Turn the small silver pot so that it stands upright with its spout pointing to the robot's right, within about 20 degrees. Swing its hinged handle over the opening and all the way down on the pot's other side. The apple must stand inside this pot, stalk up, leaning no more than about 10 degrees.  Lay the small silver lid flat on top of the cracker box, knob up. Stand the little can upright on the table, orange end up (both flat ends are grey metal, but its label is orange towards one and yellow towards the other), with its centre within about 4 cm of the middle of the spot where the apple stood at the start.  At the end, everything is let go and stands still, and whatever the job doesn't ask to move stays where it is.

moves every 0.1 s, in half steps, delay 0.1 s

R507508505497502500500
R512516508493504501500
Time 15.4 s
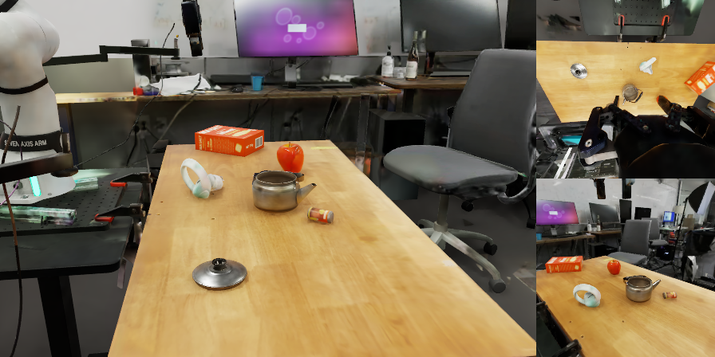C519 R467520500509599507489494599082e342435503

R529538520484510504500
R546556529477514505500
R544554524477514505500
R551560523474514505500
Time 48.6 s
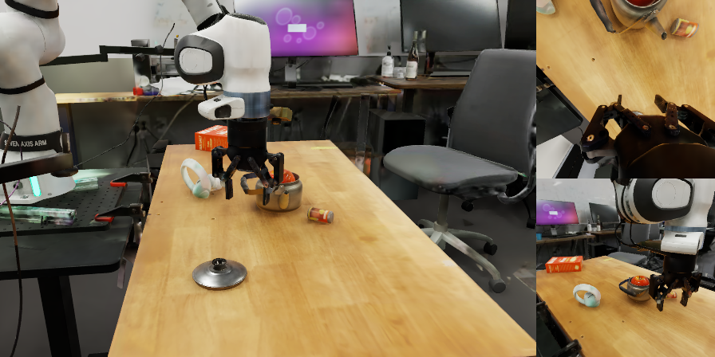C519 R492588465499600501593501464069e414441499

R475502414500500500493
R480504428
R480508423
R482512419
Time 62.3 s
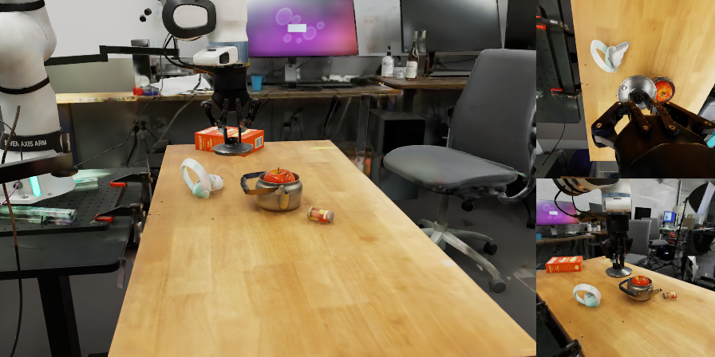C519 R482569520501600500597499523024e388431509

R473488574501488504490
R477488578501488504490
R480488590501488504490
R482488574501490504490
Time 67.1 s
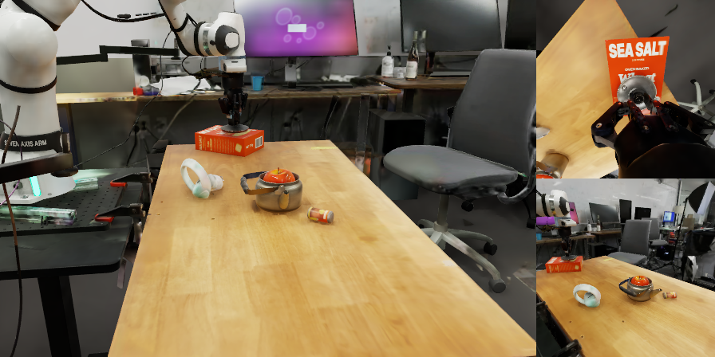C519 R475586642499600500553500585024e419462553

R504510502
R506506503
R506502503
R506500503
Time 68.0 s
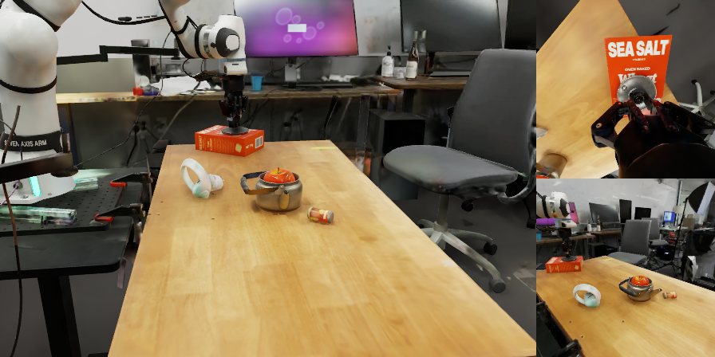C519 R475588642499600500552501585024e419463554

hold
hold
hold
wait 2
R500498500501500501518
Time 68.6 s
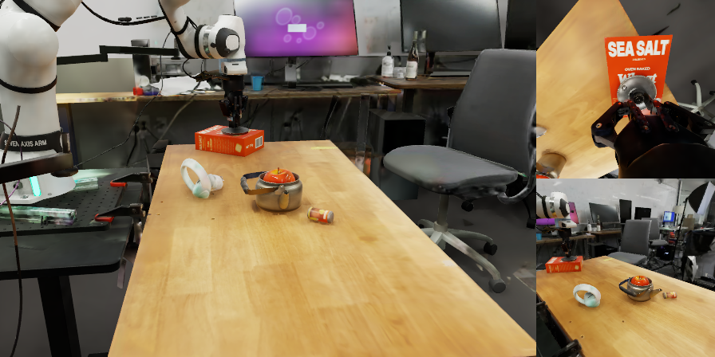C519 R475588642500600500552501586024e419463554

R500498500501500501518
R500498500500500503533
R500498500500502503527
R499488499500502503517
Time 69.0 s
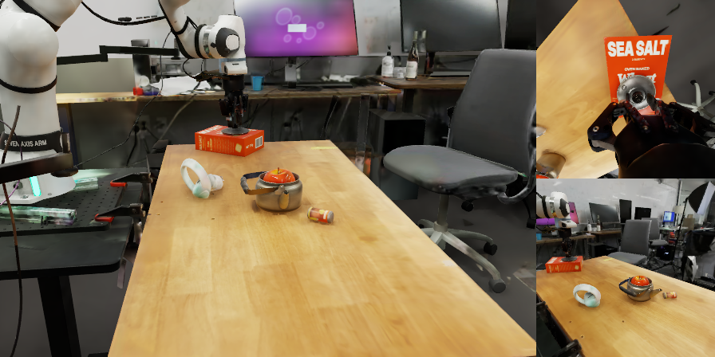C519 R476587642500600500552500586049e419463554

R497478497500502503509
R504458477
R509438456
R515438428501502507500
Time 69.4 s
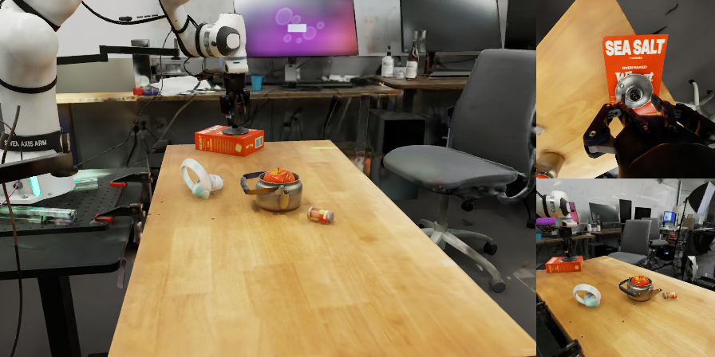C519 R478585642501600501552499586058e419461553

R515446404501500510500
R511460389500500511500
R495474409498500510500
R491480413500500511500
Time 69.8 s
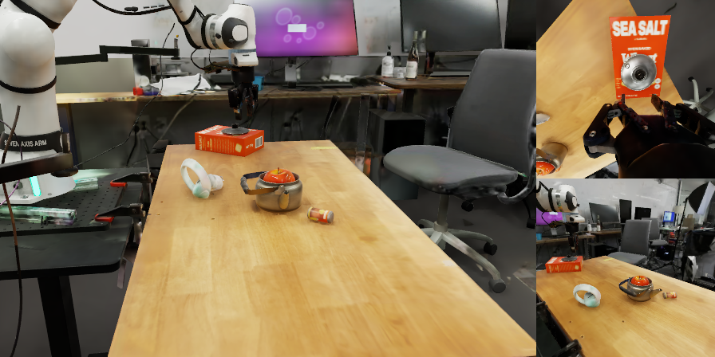C519 R485579631499600502552499585058e420457547

R489482415501500510500
R495482404502500511500
R492482420503500509500
R496482419504500507500
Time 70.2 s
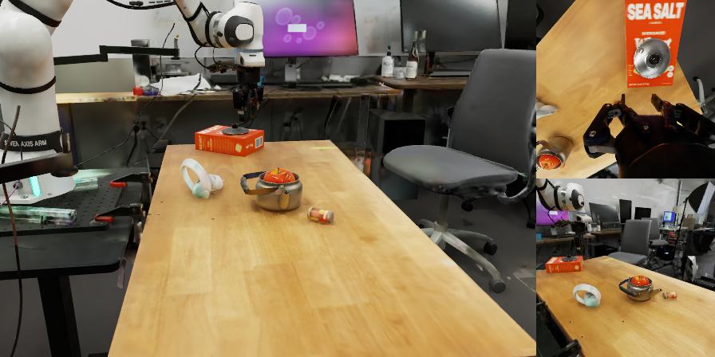C519 R489579619495600502552501585058e420454542

R498484418504500507500
R501486409504500507500
R496486428505500506500
R499486425505502506500
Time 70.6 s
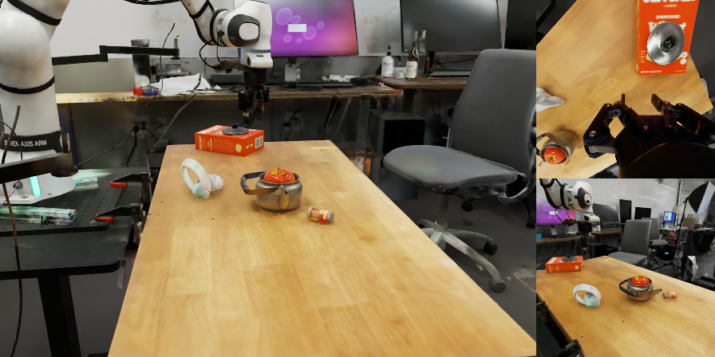C519 R493578608492600503552501586058e421452536

R499488422505502506500
R503488412505500506500
R498488431504500504500
R500488426504500504500
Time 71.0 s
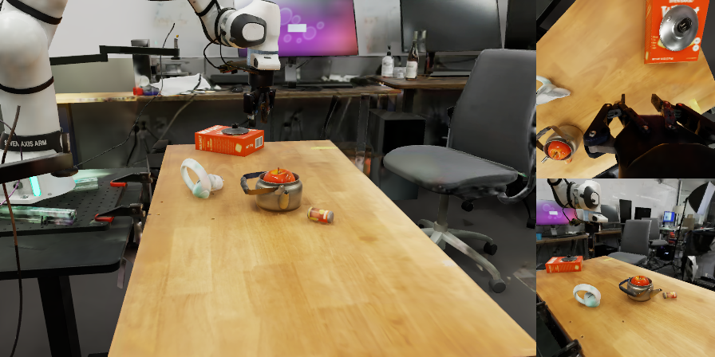C519 R497578597490599505552501586058e421450532

R502488422505502506500
R505488414505502506500
R500488426503502506500
R500488424503500506500
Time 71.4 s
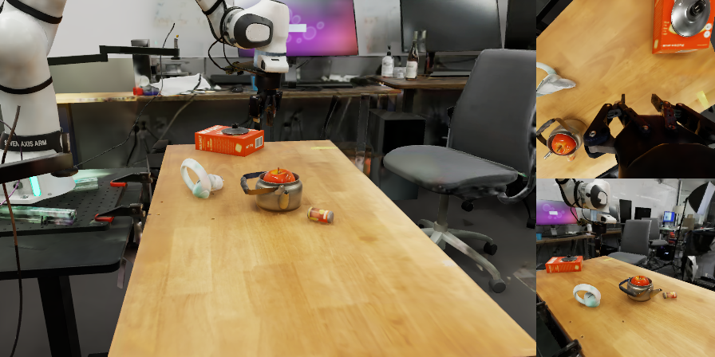C519 R501578586488599507552500585058e422449527

R500488421504500507500
R502488411503500509500
R497488426503502509500
R497486423503502509500
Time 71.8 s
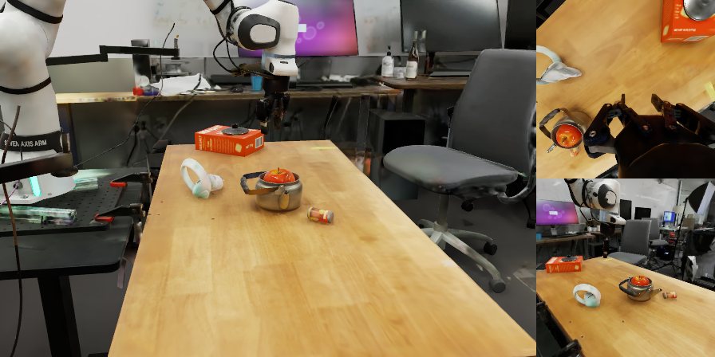C519 R506578575487599508552499586058e423449524

R497486423504500510500
R502486414502500511500
R496486430501500510500
R501484431503500509500
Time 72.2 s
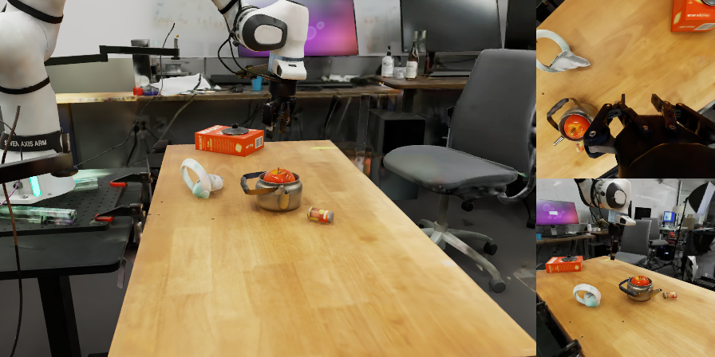C519 R509578564485598509552500586058e424449520

R504484431504500510500
R512484421504500510500
R507486437504502510500
R511488435504502510500
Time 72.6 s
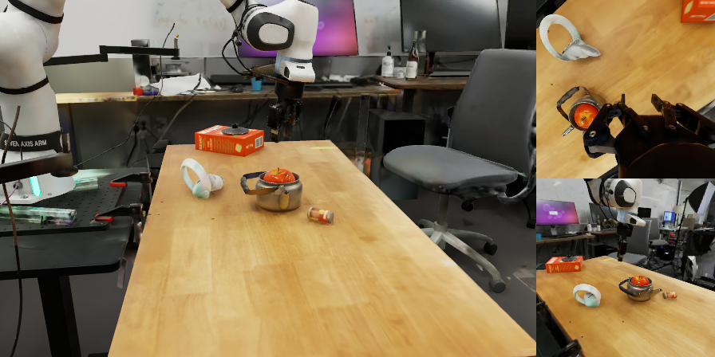C519 R512577552483598510551500586058e425449516

R512492434505502512500
R518494426505500512500
R514496441505500512500
R517500438507500510500
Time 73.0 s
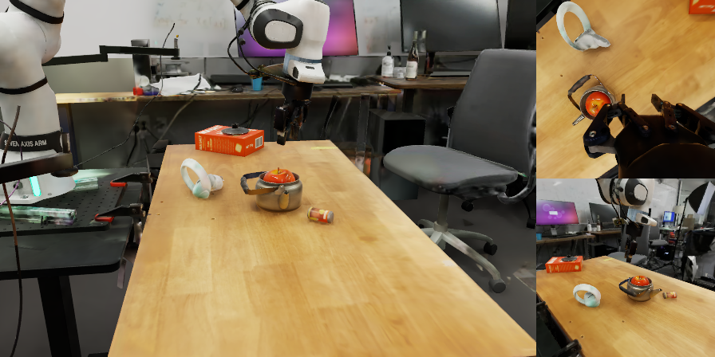C519 R516576541481598511551501586058e426450513

R518500437507502510500
R524500429507502510500
R516498444507502510500
R519502441507502510500
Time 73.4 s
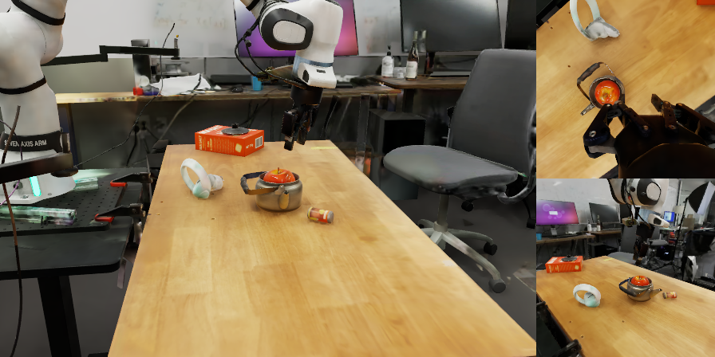C519 R520577530479597512552500586058e429452509

R521506440505500512500
R525508430505500512500
R520506446507500510500
R522512441507502510500
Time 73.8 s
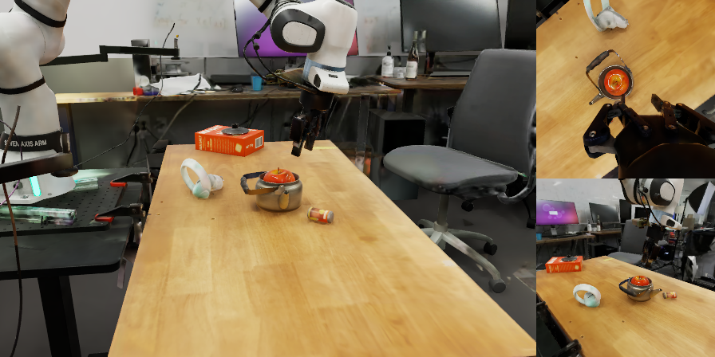C519 R524578520476596513551501586058e432456506

R524516437507502510500
R527520429507502510500
R520516446507502510500
R522520444507502510500
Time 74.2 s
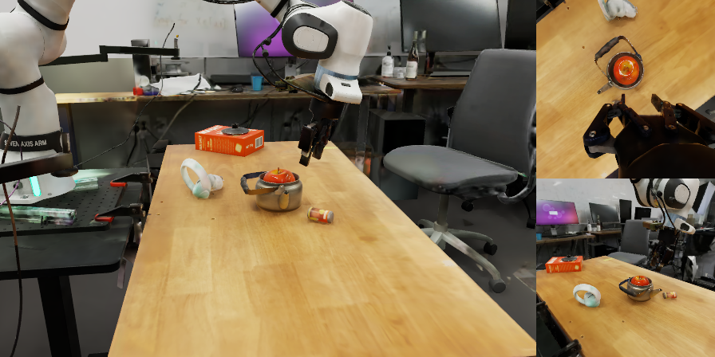C519 R528581509474595515552501586058e437461502

R525526442507500510500
R528528439507500510500
R523524449507502510500
R522524456505502509500
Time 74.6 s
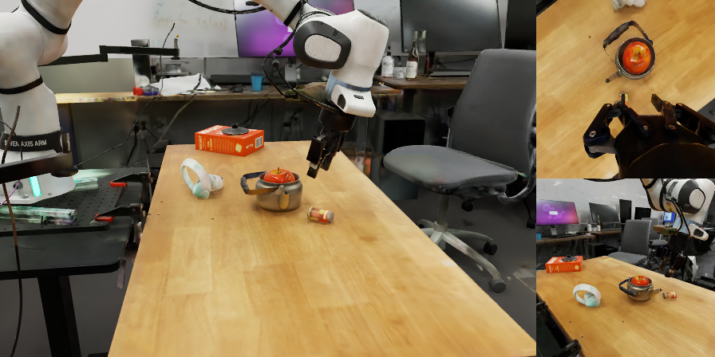C519 R531585500471594516551501586058e441467499

R517522465505502509500
R514520471505500506500
R512516475505500506500
R509512478504502507500
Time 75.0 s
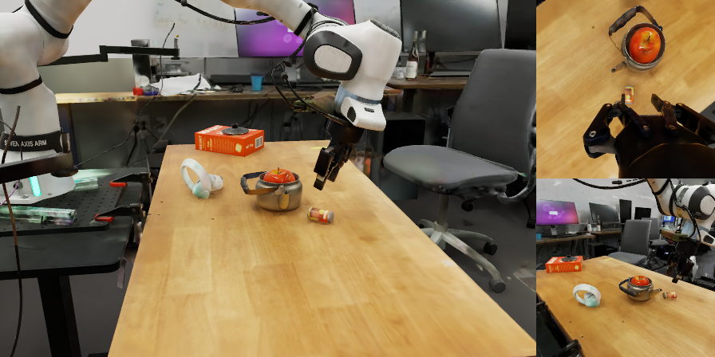C519 R534589495470594517551501586058e444474496

R506508480504502507500
R505502487503502506500
R503502489504502504500
R500504489504502504500
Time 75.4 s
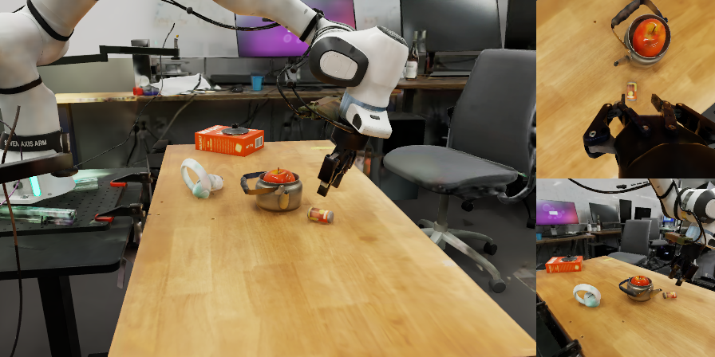C519 R535590492469593518551501586058e446477495

R499504487503502506500
R498504486504502507500
R499502490503502506500
R497500494504502504500
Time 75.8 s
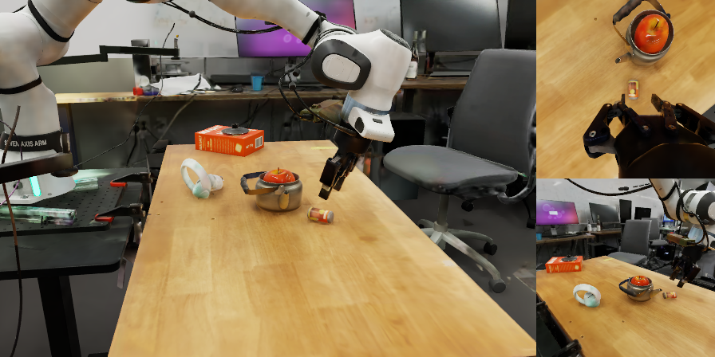C519 R536592490468593518551501586058e446479494

R497496497
R494494500
R494492500
R493494501
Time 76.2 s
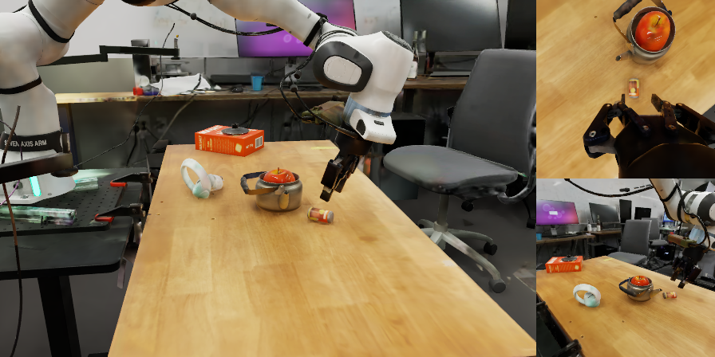C519 R536592490468593518551501586058e447480494

R494494500
R497498500
hold
hold
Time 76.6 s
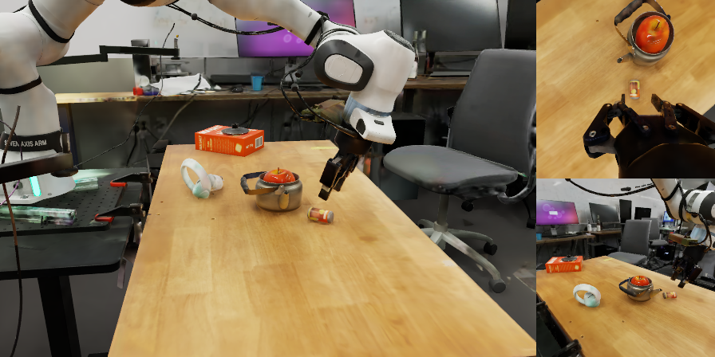C519 R535591490467592519552501585058e447481494

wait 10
R499504501
R499508501
R497522503
R496536504
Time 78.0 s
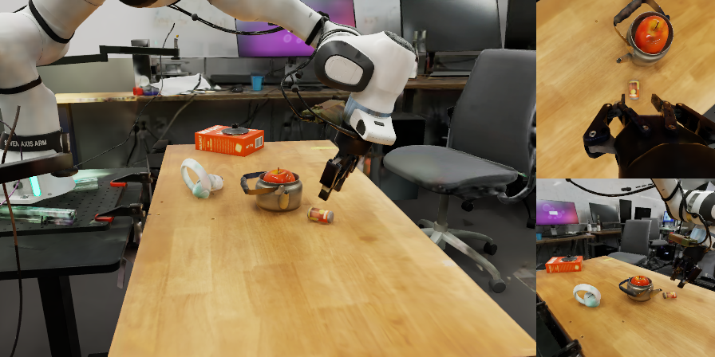C519 R535592490467592520552500585058e447482493

R496554504
R497566506499498499500
R500568503
R501564504
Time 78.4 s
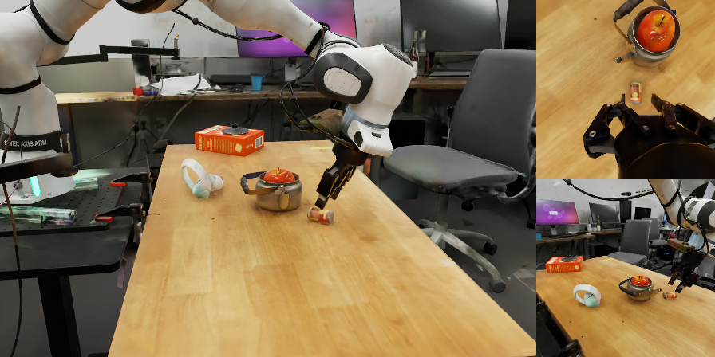C519 R533599491465591521552501586058e448484493

R504548502
R507534502
R508520500496498496494
R511512500496498496494
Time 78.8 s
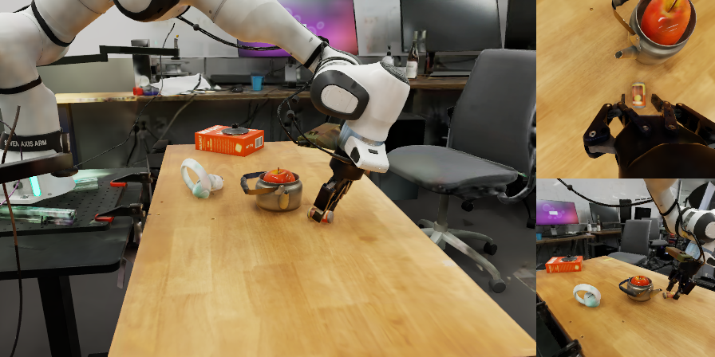C519 R532605491465591521552501586057e449487493

R511508500496500496488
R511508500496500496493
R510508499496500496488
R510510499496500496493
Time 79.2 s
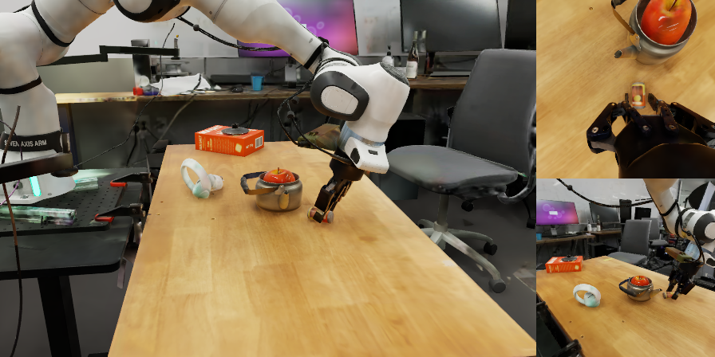C519 R533605492465591521551500586043e449487493

R507508499496500496460
R503508497497500497462
R499504496497500500465
R497502494497500500473
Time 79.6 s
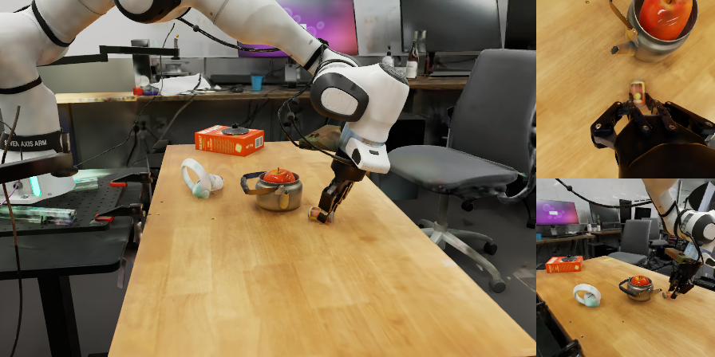C519 R534606492467592520551500586026e449488494

R497502494497500500474
R497502494497500500474
R497502494497500500474
R497502494
R497502494
R497502494
R497502494
R496496496
R496490496
R496470496
R496452496
R496434496
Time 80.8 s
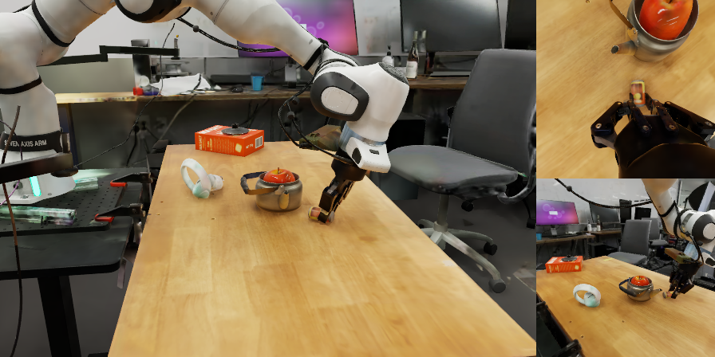C519 R535605492467592519551500586026e449487494

R492422497
R484428501
R477440502
R473458503501500507490
